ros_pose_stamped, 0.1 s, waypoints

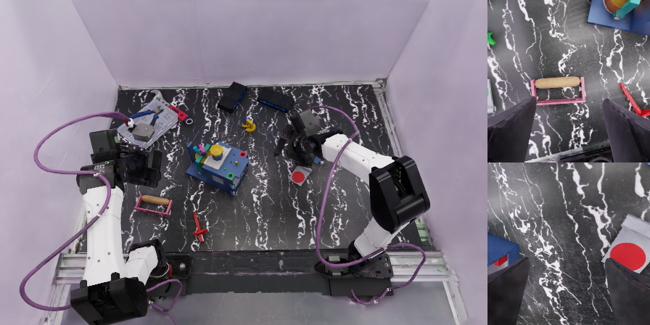R 346 -110 88, 48 19 -86, -26 -90 -35, 77. L 228 315 206, 62 -17 -77, -26 -96 0, 66. Camera -178 29 962, 50 1 -87, -1 -100 -1
right_pose: {position: {x: 0.3464, y: -0.1102, z: 0.0878}, orientation: {x: -0.948, y: 0.169, z: -0.229, w: 0.141}}
right_gripper: {position: 0.0775}
left_pose: {position: {x: 0.2280, y: 0.3154, z: 0.2060}, orientation: {x: 0.932, y: -0.126, z: 0.338, w: 0.045}}
left_gripper: {position: 0.0657}

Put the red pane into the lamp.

right_pose: {position: {x: 0.3262, y: -0.1501, z: 0.0728}, orientation: {x: -0.945, y: 0.274, z: -0.176, w: 0.002}}
right_gripper: {position: 0.0784}
left_pose: {position: {x: 0.2280, y: 0.3154, z: 0.2060}, orientation: {x: 0.932, y: -0.124, z: 0.339, w: 0.043}}
left_gripper: {position: 0.0660}
